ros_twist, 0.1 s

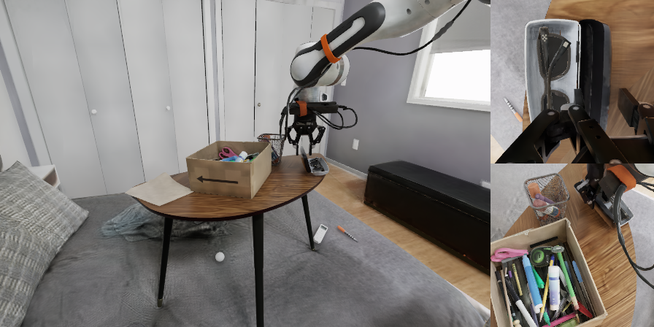R 645 1 65, -1 0 -100, 61 79 -1, 42. Camera 32 611 298, 82 -49 -30, -52 -85 -3

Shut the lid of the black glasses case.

twist: {linear: {x: 0.000, y: 0.000, z: 0.000}, angular: {x: 0.00, y: 0.00, z: 0.00}}
gripper: {position: 0.042}
